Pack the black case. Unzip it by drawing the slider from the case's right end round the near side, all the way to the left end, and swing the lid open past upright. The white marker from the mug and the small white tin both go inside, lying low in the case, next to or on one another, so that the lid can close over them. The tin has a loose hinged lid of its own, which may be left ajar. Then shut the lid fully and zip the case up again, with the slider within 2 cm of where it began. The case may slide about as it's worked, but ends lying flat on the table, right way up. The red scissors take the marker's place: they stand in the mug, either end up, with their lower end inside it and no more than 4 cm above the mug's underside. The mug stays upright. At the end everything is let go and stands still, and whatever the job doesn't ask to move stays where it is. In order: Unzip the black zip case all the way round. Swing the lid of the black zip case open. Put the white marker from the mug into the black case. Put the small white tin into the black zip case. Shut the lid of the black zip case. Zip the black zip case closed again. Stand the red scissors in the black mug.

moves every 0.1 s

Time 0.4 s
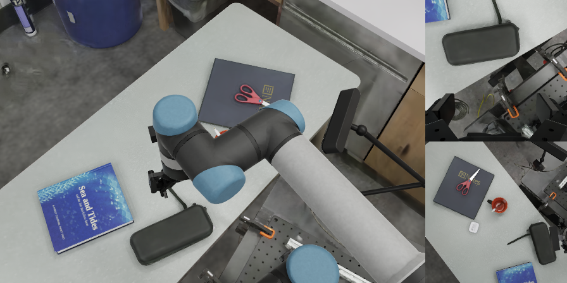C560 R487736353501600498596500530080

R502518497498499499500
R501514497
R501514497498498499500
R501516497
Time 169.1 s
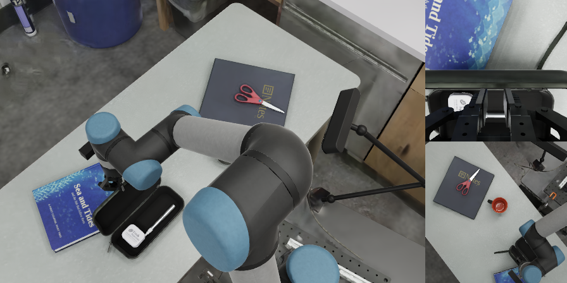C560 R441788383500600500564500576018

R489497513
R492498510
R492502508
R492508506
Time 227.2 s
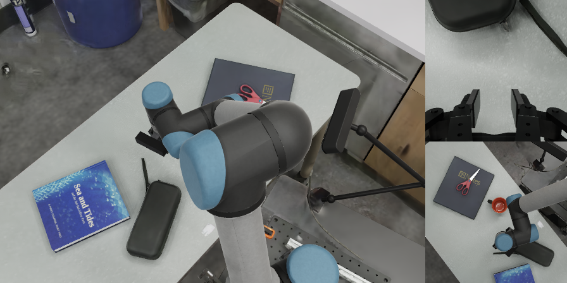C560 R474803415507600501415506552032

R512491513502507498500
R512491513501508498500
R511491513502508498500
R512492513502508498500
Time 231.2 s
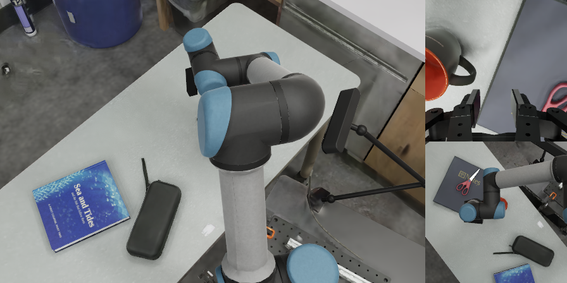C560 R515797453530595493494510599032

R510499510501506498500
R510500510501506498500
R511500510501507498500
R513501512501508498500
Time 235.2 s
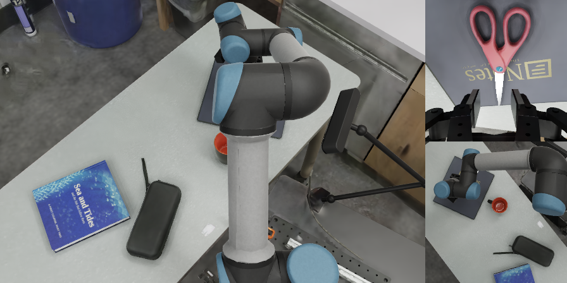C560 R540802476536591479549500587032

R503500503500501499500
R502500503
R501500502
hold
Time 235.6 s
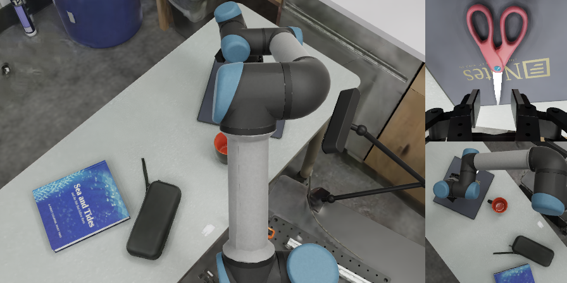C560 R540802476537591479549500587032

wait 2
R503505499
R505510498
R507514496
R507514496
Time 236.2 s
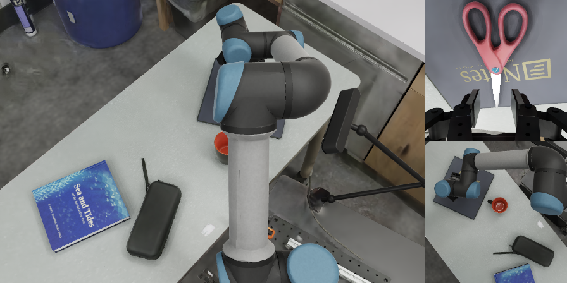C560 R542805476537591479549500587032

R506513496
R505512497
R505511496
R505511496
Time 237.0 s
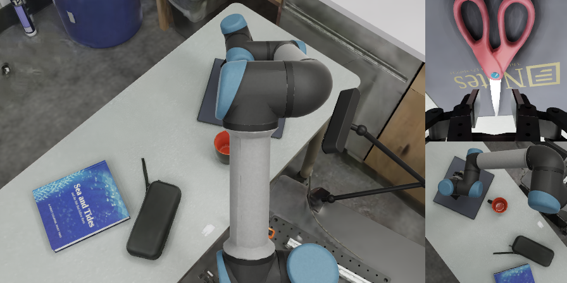C560 R545812474537591479549500587032

R503506497
R503506497
R503507497
R502506498
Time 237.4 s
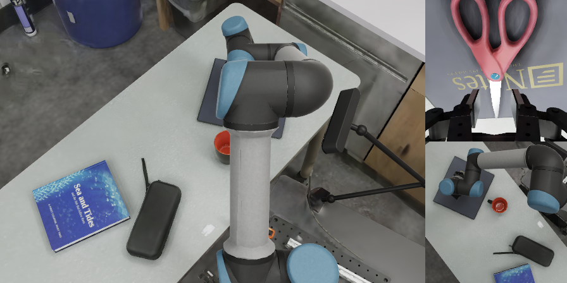C560 R546813474537591479549500587032

R502506498
R502505498
R502505498
R502504498
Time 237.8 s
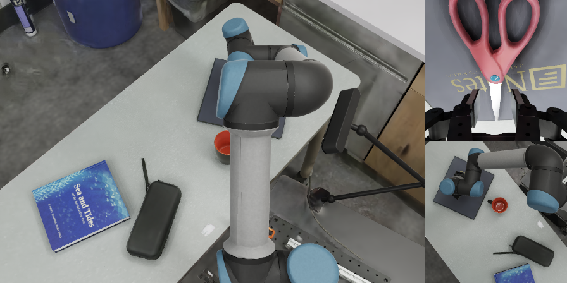C560 R546815474537591479549500587032

R502504498
R502504498
R501504498
R501504498
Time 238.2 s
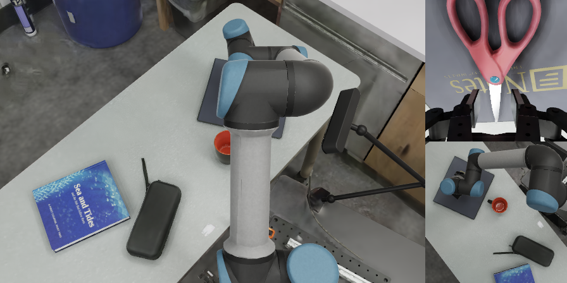C560 R547815473537591479549500587032

R502504498
R502504498
R502504498
R501504498
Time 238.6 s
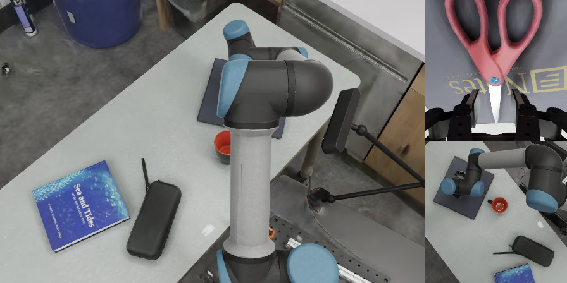C560 R547816473537591479549500587032

R502504498
R502504498
R502504498
R501503498
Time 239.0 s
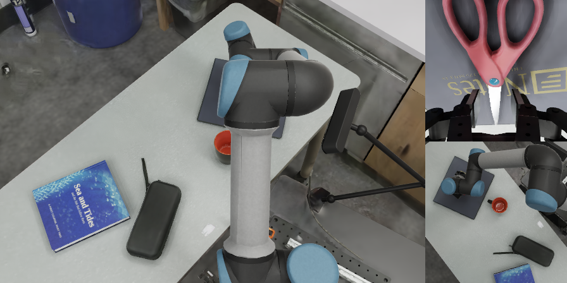C560 R548817473537591479549500587032

R500502498
R500501498500500500468
R500501498500500500468
R500501499500500500470
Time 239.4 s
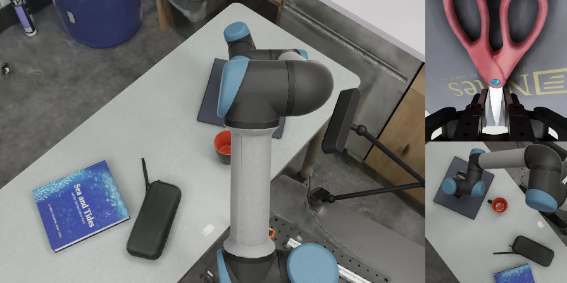C560 R548818473537591479549500587014

R500500500500500500485
R500500500500500500488
R500499500500500500488
R500500500500500500488
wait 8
R500494500
R500488500
R500482500
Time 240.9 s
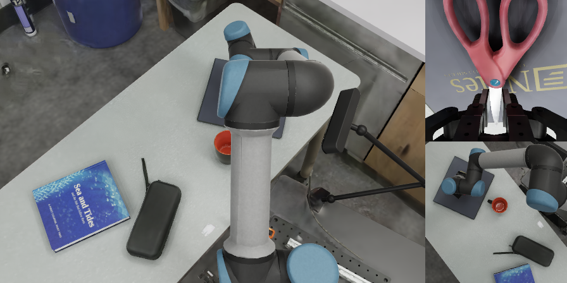C560 R548816472537590479549500587013

R500481501
R500480502
R500484502
R499483501502501501490
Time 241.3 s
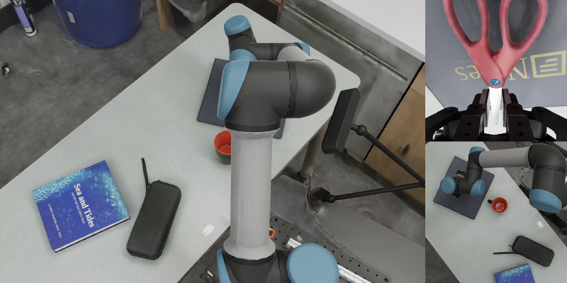C560 R548811472537590479549500587013

R498483499502503501490
R497480498503504501490
R497481497503504500490
R497480498503503501490
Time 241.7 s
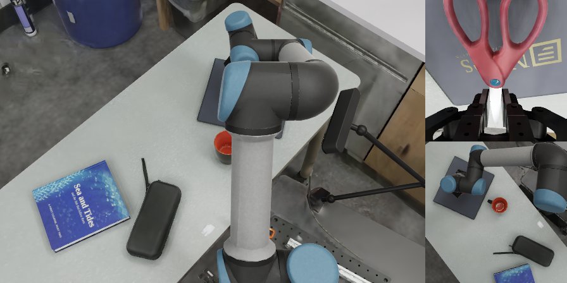C560 R547805471535591480553498585013

R497483498503503501490
R496484496504504501490
R495485494505506501490
R494483494505506501490
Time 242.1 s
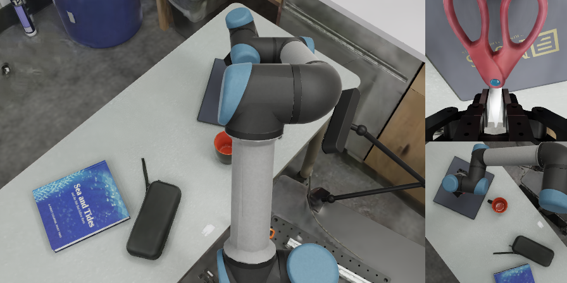C560 R546800469533593482558495581013

R493483494505506502490
R494483494505506502490
R495487495504505501490
R495488495504505501490
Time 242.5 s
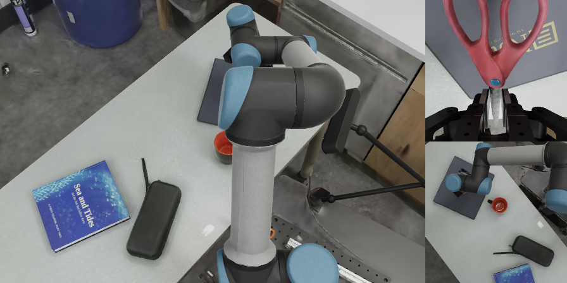C560 R544795467531594484563492577013

R494487494505506501490
R493484492506507502490
R493484492506507501490
R493485492506507501490
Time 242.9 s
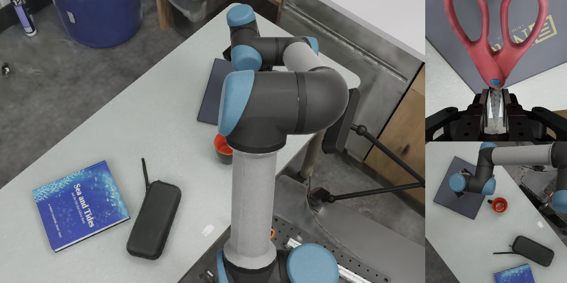C560 R542791464528595488570488571013

R495489495504505501490
R494490494504505502490
R492490493504505502490
R491488490506507502490
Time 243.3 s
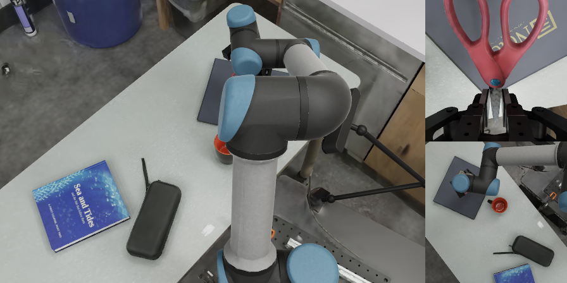C560 R540788462526596491575486565013

R491488490506508501490
R493492493505505501490
R492493493506507501490
R492493491509510502490
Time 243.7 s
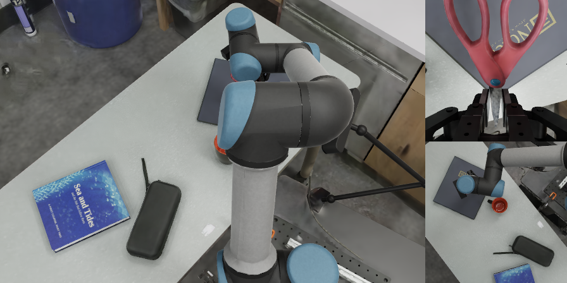C560 R538785459524597495580483557013

R492492490509511502490
R491493490509511503490
R490494490509511503490
R490495490509511503490
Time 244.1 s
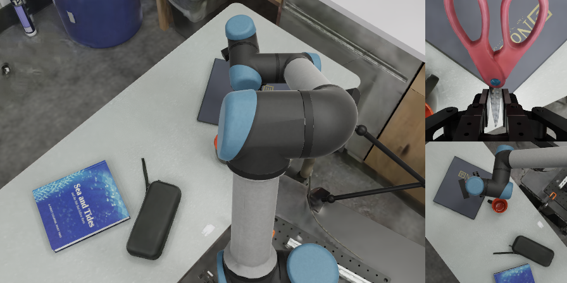C560 R535784455521598503588480543013

R490496490509511502490
R490496489509511502490
R490496489509511502490
R490497489508511503490
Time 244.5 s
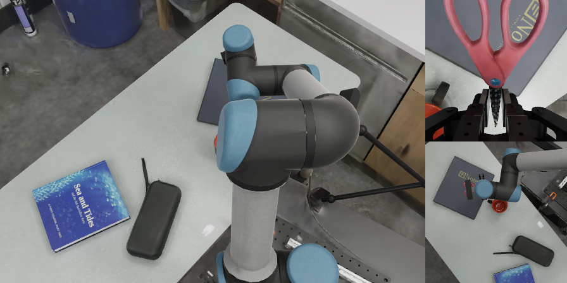C560 R533783451520598510594478528013

R489498488509512503490
R490498488509511503490
R490498488509511502490
R490498488509512502490
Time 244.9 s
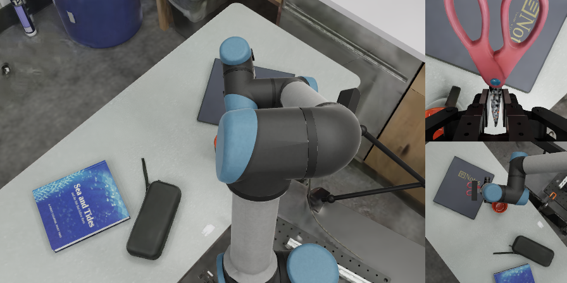C560 R529783447519597518597479512013

R490498489509511502490
R491497489510512502490
R491497489510512503490
R492498490508511502490
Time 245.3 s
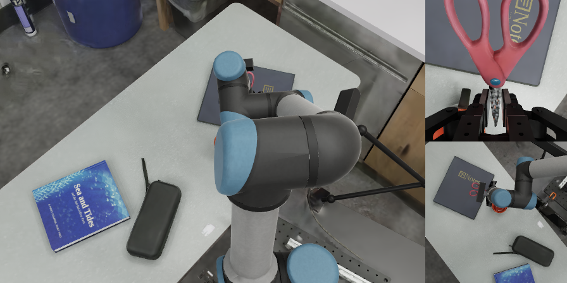C560 R526783443519595526598482494013

R492498491508510502490
R491498490508510502490
R490498488509510502490
R491498488507509502490
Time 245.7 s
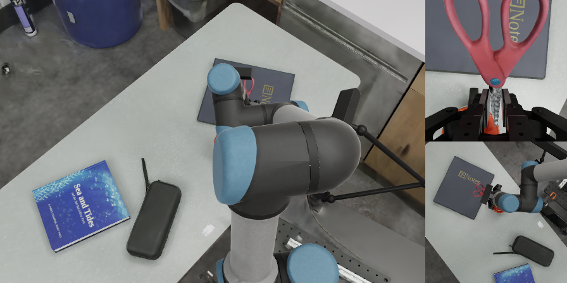C560 R524783439521592532597485481013

R491498489507508501490
R492498489506508502490
R492498490506507501490
R494498492504506501490
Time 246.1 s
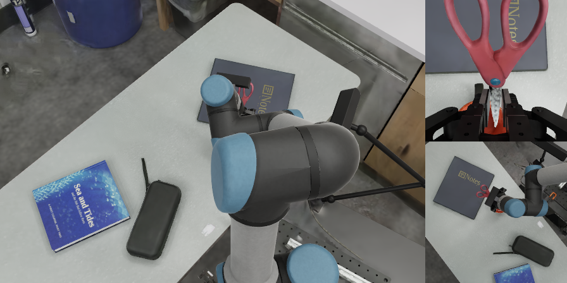C560 R521783435523590537595488470013

R494498494505506501490
R495498494505506502490
R494498493505506502490
R495498494504505501490
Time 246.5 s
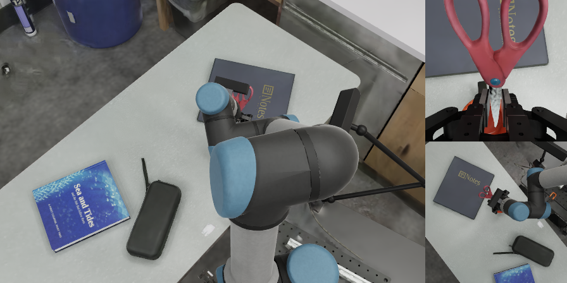C560 R519783433524589540592492463013

R495498495504504501490
R496498495504504501490
R496498495503503501490
R497498496503503500490
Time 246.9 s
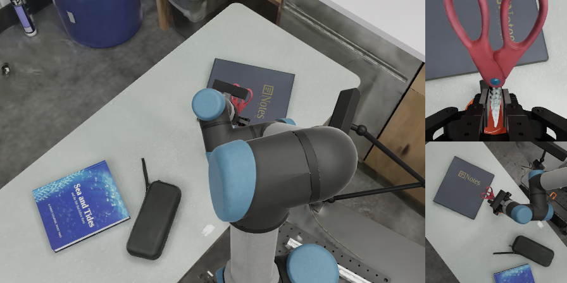C560 R518783431525587542591494458013

R497498497503503500490
R497499497503503500490
R497499497502503501490
R497500497502502501490
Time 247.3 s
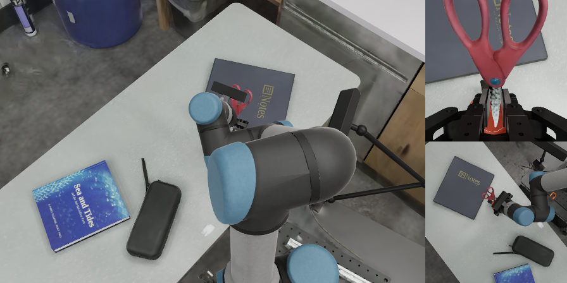C560 R518782430526586544589496454013

R497500497502502501490
R497500497502502500490
R498500497
R498500497501502500490
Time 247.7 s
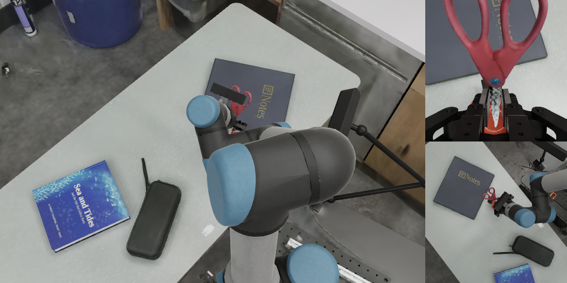C560 R517782429527585545588497452013

R498500497501502501490
R497500497502503501490
R498500497
R497499498502502500490
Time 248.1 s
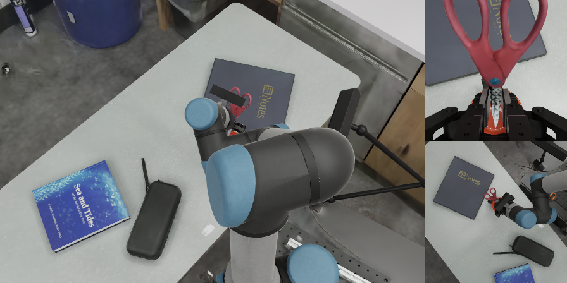C560 R516782429528585545586499450013

R498499498
R497499498502502501490
R499500498
hold
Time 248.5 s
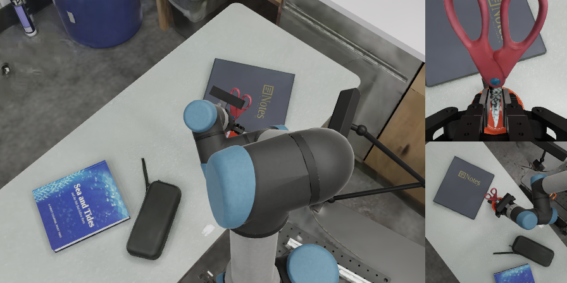C560 R516782428528584546585500448013

hold
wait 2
R499505500
R499511500
R499516500
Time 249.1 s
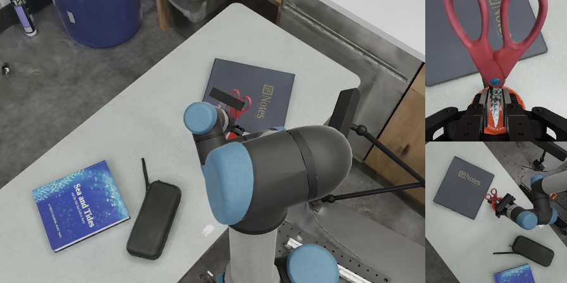C560 R516784428528584546585500448013

R500516500
R500517499
R500518499
R500518499
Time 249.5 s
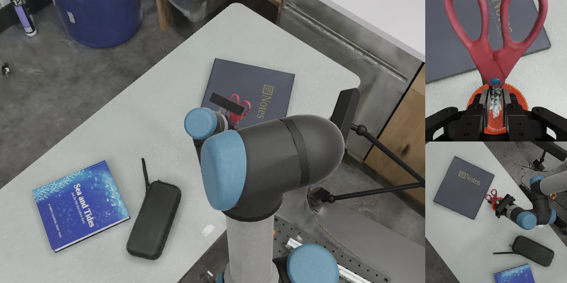C560 R516790428528584547585501448013

R500516500
R500513500
R500512500
R500512499
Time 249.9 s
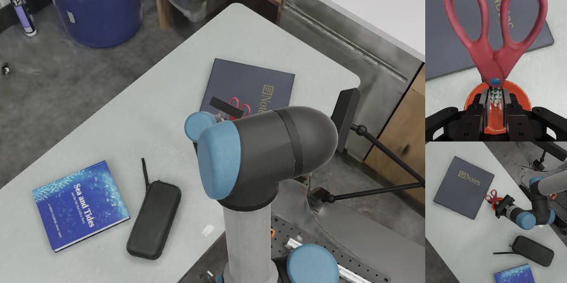C560 R516794428528584547585501448013

R500513499
R500512499
R500510499
R500509499
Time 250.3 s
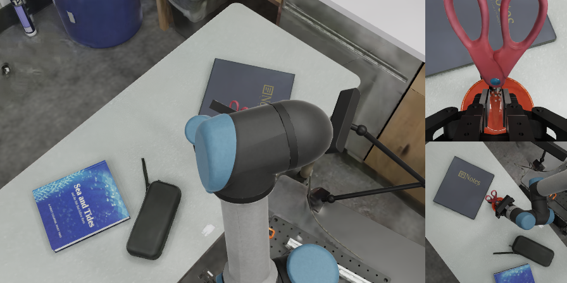C560 R516798428528584547585501448013

R500508499
R500508500
R500507499
R500507500
